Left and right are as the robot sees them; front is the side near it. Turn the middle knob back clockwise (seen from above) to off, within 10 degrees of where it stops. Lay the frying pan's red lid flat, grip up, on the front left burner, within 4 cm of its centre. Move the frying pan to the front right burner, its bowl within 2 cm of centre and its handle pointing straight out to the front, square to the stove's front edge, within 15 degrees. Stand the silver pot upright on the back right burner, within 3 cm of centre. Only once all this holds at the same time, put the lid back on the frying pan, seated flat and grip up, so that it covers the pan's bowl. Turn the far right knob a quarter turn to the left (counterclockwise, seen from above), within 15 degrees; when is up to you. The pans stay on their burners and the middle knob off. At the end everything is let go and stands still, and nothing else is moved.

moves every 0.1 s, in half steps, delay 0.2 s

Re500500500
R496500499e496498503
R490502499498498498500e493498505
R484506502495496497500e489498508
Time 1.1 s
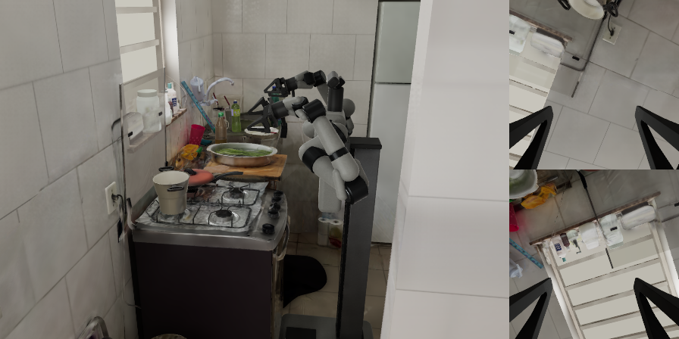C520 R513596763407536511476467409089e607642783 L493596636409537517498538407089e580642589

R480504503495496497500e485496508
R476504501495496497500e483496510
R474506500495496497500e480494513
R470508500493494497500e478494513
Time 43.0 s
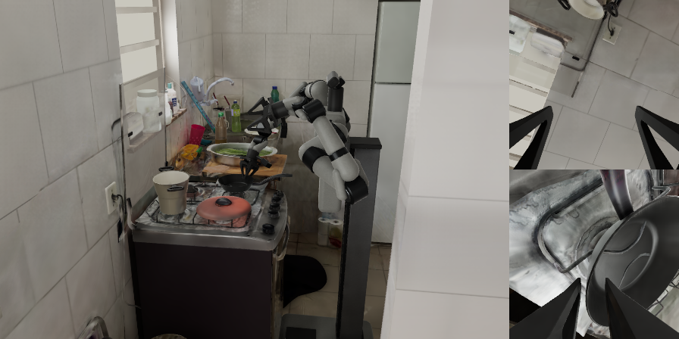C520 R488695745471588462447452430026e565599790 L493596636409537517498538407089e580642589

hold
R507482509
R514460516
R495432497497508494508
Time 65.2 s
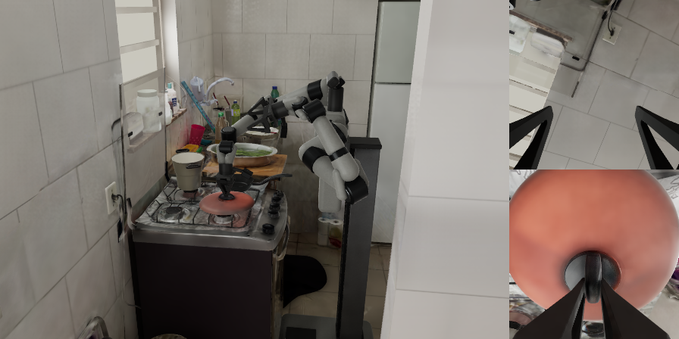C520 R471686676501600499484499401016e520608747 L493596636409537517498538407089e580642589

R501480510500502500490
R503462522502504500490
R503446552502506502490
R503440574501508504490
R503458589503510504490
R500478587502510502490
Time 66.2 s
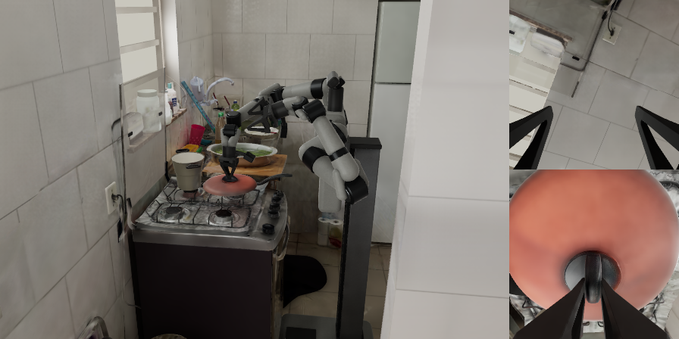C520 R473674698500600502477502403016e529598762 L493596636409537517498538407089e580642589

R506508570
R504512570498504502490
R505514566
R509516565500504502490
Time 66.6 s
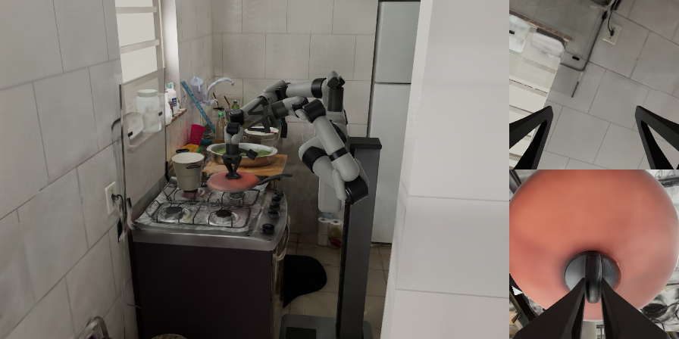C520 R476675711500600502473502404016e535595770 L493596636409537517498538407089e580642589

R508518559500504502490
R509518551498504500490
R506514540
R504514530
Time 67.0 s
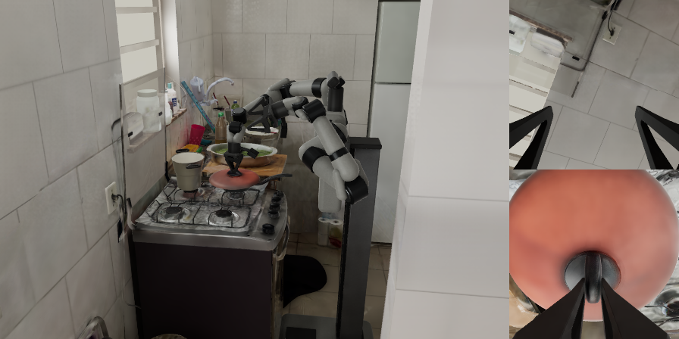C520 R477678724499600503470503405016e540594775 L493596636409537517498538407089e580642589

R501516524498502500490
R503516522
R501514520
R500510516
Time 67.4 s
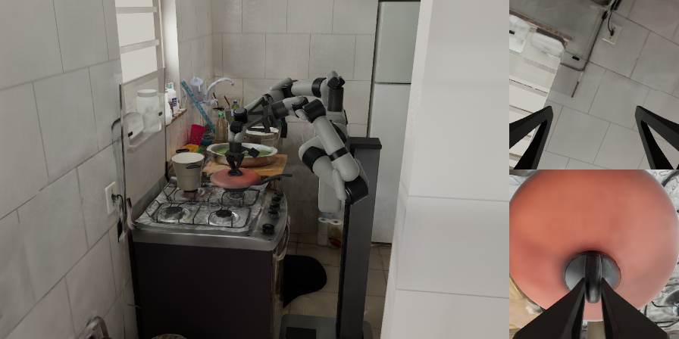C520 R478679729499600503469502405016e543594777 L493596636409537517498538407089e580642589

R499514510
R499518506
R501522504
R500520502
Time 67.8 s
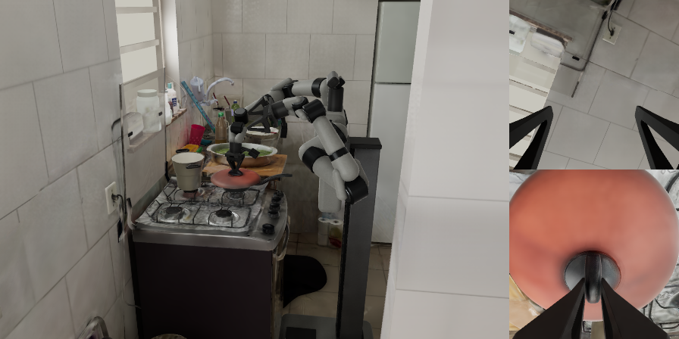C520 R478680732498600503468502405016e543594777 L493596636409537517498538407089e580642589

R498512500498500500516e501514506
R498508500498500500516e501512506
R500506502500500500515
R503506504
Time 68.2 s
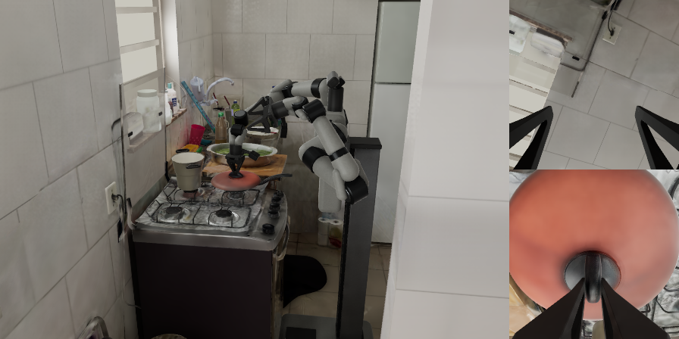C520 R478683732499600502468501405022e543596778 L493596636409537517498538407089e580642589

R503506504
R501504504
R503504504
hold
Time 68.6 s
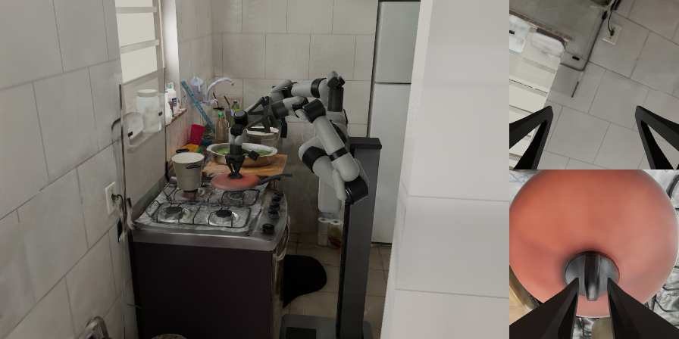C520 R478683732498600502468501405030e543596778 L493596636409537517498538407089e580642589

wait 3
R500478500
R500456498
R511420494
R515390492
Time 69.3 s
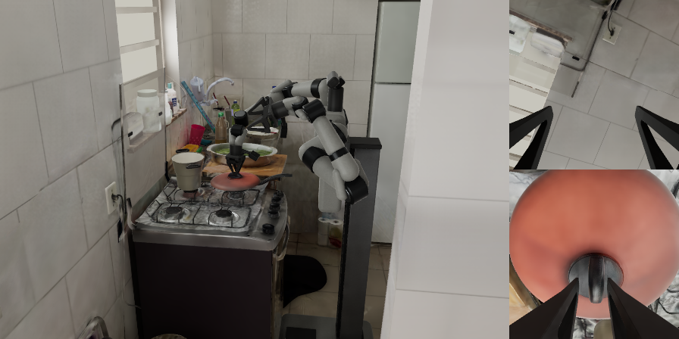C520 R479683733500600503468503405030e544595778 L493596636409537517498538407089e580642589

R523382495
R532388495
R530414496
R522434497
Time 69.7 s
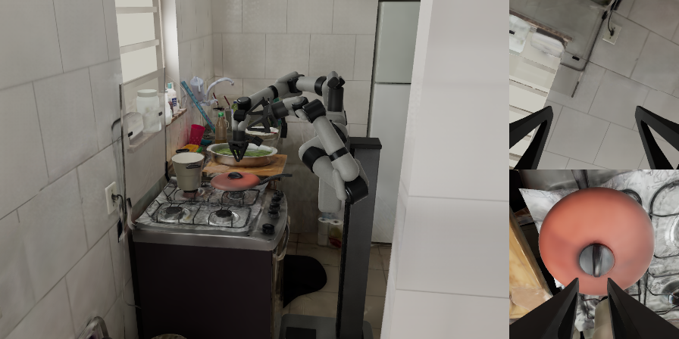C520 R483664732500600502468502405030e550586779 L493596636409537517498538407089e580642589

R512466496
R505486495
R501496496
R501496496
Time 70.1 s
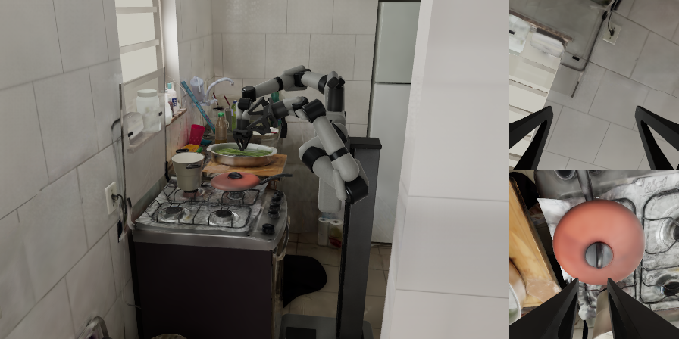C520 R487654732499600503468502405030e556580779 L493596636409537517498538407089e580642589

R501496496
R501496496
R499496496
R500496498
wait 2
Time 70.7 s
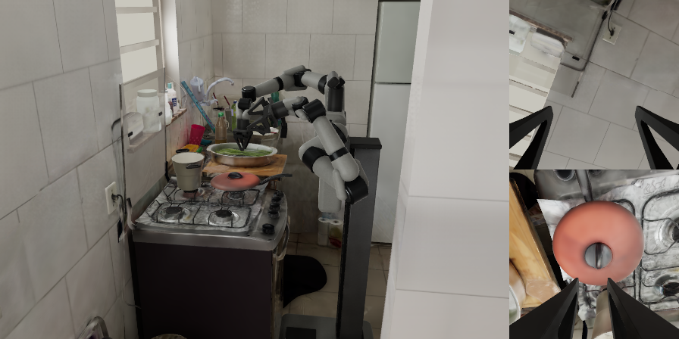C520 R487653731499600502468502405030e556580779 L493596636409537517498538407089e580642589

hold
hold
hold
hold
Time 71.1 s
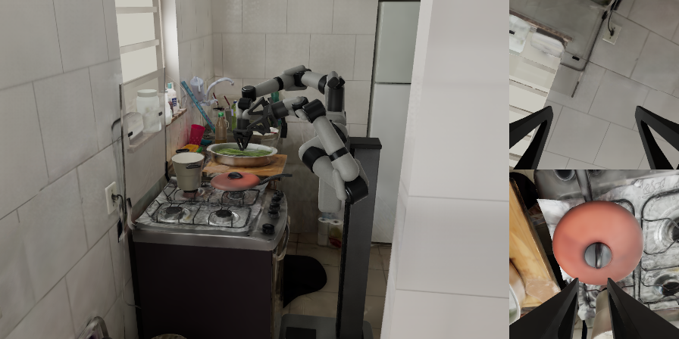C520 R487653731499600502468502405030e556580779 L493596636409537517498538407089e580642589

hold
hold
hold
hold
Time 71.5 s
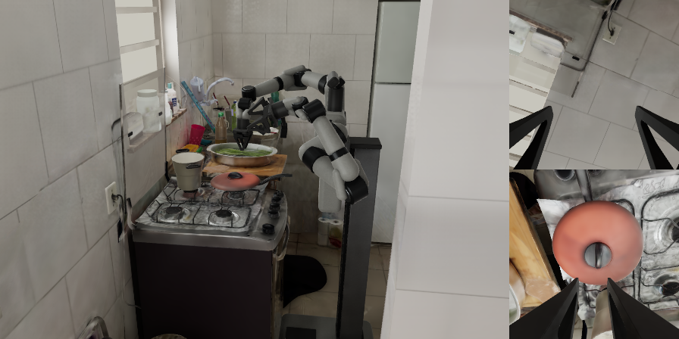C520 R487653731499600502468502405030e556580779 L493596636409537517498538407089e580642589

hold
hold
hold
hold
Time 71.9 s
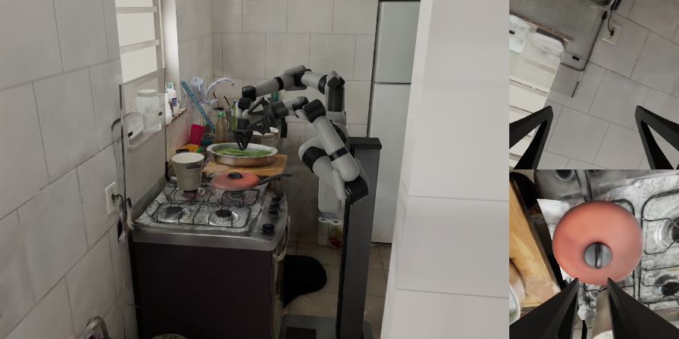C520 R487653731499600502468502405030e556580779 L493596636409537517498538407089e580642589

done
